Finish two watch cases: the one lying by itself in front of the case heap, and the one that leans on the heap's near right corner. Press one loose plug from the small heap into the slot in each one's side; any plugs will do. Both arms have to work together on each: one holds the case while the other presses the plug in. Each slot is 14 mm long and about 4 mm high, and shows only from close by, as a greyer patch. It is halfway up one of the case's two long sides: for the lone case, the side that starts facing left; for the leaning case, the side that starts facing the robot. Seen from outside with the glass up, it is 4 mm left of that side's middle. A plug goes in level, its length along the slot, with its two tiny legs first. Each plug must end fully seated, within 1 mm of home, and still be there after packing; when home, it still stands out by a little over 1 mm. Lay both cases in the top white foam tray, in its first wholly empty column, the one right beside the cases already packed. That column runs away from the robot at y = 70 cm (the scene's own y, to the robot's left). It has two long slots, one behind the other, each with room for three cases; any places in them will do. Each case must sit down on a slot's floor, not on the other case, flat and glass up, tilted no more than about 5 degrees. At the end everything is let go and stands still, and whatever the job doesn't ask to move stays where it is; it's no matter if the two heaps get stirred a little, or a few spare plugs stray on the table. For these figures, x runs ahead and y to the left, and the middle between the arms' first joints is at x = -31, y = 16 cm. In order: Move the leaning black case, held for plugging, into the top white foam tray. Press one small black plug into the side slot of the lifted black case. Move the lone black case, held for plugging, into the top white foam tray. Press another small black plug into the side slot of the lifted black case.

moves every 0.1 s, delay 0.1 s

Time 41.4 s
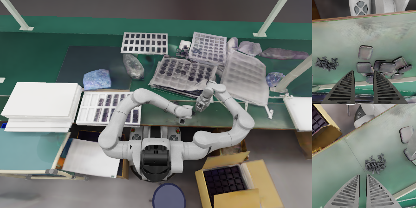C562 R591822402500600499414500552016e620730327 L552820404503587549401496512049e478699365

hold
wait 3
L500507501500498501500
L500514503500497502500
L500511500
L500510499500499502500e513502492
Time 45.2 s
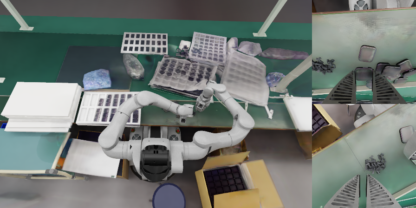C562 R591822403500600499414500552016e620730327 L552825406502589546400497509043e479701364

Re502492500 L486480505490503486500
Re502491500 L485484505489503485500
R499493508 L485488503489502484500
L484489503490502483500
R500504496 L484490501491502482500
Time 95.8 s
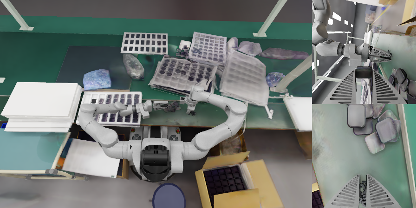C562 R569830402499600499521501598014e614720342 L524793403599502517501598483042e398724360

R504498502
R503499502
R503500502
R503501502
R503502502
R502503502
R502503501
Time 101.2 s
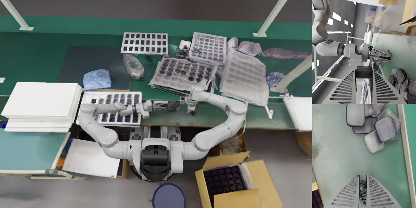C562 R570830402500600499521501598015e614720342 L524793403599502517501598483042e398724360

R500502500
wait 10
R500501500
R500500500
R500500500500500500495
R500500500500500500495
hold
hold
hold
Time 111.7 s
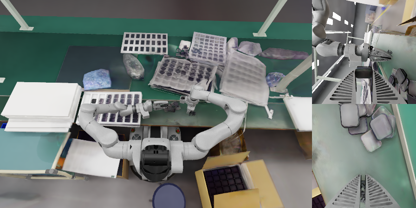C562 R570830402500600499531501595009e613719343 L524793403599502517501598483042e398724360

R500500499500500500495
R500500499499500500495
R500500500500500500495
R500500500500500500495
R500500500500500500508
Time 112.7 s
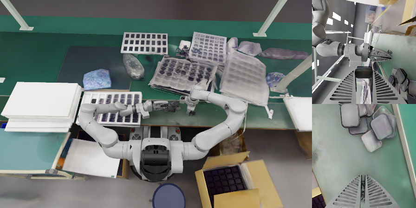C562 R570830401499600498531502595007e614719343 L524793403599502517501598483042e398724360

R493471506503493506500
R489470510505490509500
R487474509505487511500
R486478509505486511500
R485483508506485512500
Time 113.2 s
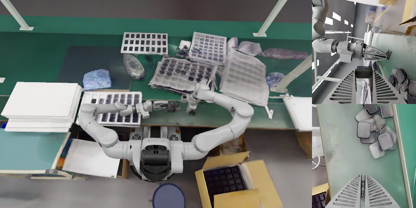C562 R565821401487599499515503599007e619715335 L524793403599502517501598483042e398724360

R485486507506485512500
R486489505506485512500
R487491505507485511500
R488494502508486511500
R488498498507486512500
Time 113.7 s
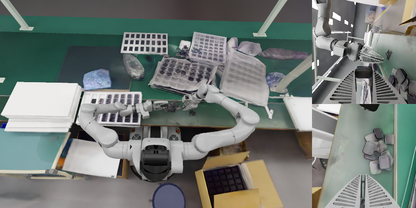C562 R557816403467594504488492599007e623717325 L524793403599502517501598483042e398724360

R489499498508487512500
R489499498509487511500
R488498497510488511500
R488498497510488512500
R489497495511489512500
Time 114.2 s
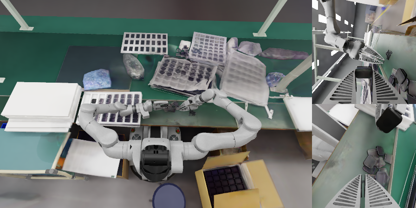C562 R550814402447585508469472591007e624721318 L524793403599502517501598483042e398724360

R490497494511489512500
R489496493511490512500
R489495493512491512500
R489493491512492513500
R489492490512492513500
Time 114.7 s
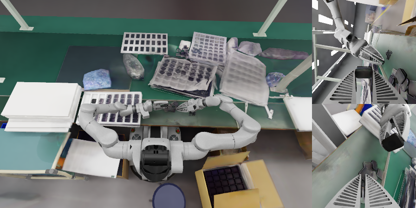C562 R544811401429569514463446576007e625724314 L524793403599502517501598483042e398724360

R489491490512492513500
R487488491512493513500
R487487489512493513500
R488486488512494514500
R489486487512495514500
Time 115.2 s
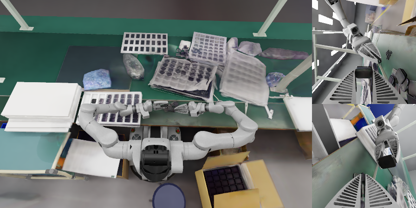C562 R538805397413547518470422556007e624728315 L524793403599502517501598483042e398724360

R489486486511495514500e497507505
R490484486512495514500e498506504
R491482488513496513500
R492483491514498513500
R491485490514499512500
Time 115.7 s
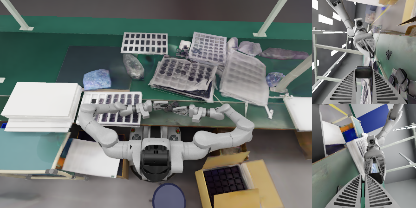C562 R534796391404520519487407533007e623732316 L524793403599502517501598483042e398724360

R487489494511499510500
R485492499509500507500
R489495501505500504500
R490498502503500502500
R490499504
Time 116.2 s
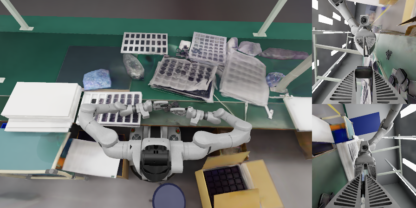C562 R528792389402505520499402519007e622735316 L524793403599502517501598483042e398724360

R490498505
R492498505
R494498505
R494498505e498507500
R495499504e498508499
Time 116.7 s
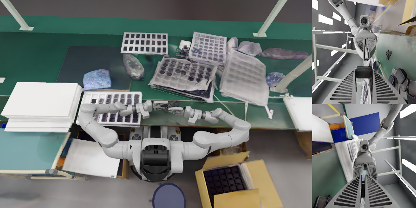C562 R524792391402504520500402517007e622736317 L524793403599502517501598483042e398724360

R496505497
R496504499
R496498502
R498498502
R499498502
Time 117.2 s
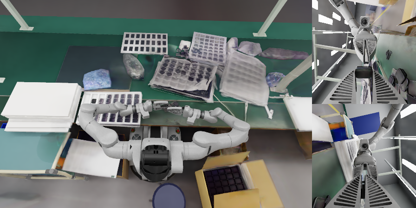C562 R523793392402504520500402518007e621738317 L524793403599502517501598483042e398724360

R499498502
R500498502
R500498502
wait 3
R499500501
R498500501501500501500
R498500502
R499501501
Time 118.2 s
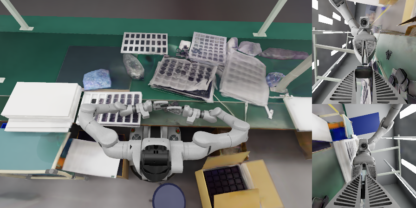C562 R522792392402503520500402517007e621738318 L524793403599502517501598483042e398724360

hold
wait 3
R500501501
R500502502
R501502503
R500501503
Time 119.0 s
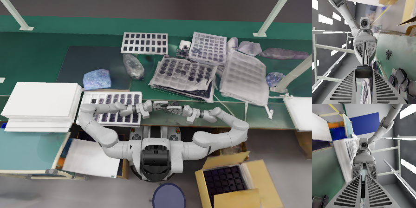C562 R522792393402503520501401517007e621739318 L524793403599502517501598483042e398724360

R500501502
R500501501
R500501501
R500501501
R500501501e498507499
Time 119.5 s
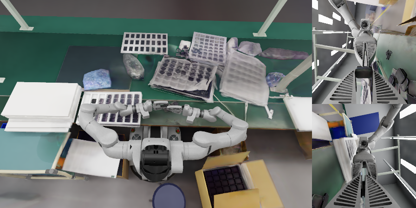C562 R522793395402503521501401517007e620739319 L524793403598502517501598483042e398724360

R500501502e498508499
R501503499 L501501497
R501503499 L501501496
R501501500 L501500497
L501500498
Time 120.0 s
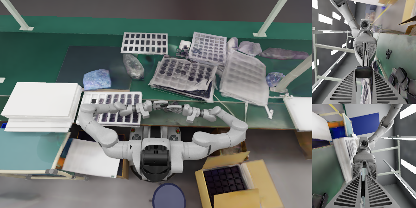C562 R522793395402503520501401516007e620741319 L523793403598503518501598483042e398724360

R500501500499500500514 L501500498
R500501499499500500510 L501500498
R500500499500500500506
hold
R499498497
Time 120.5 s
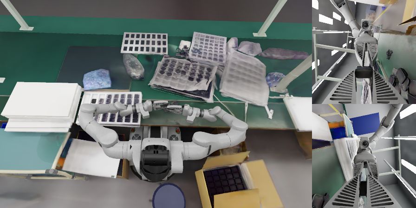C562 R522793395402503520500401517015e620741319 L524793403598502517501598483042e398724360

R498498495
R500498493
R502499491 L499500502
R503500492e502503490 L499500502
R503501493e501504491 L499500502
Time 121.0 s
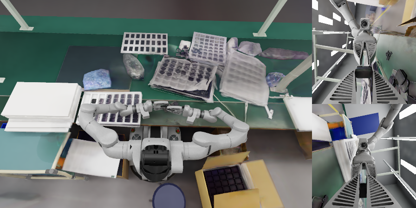C562 R523791393402502520501401516015e621740317 L524793402599502517501598483042e398724360

R504506488 L499500502
R504504491 L499500502
R504499494 L499500502
R503499494 L499500502
R502499495
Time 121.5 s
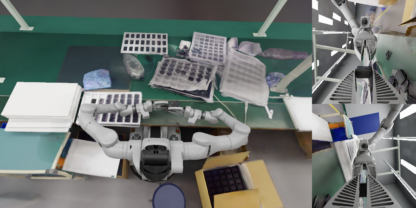C562 R525792391402503521500401516015e621741314 L524793402599502517501598483042e398724360

R500499497
R499499497
R499499497
R499499497
hold
hold
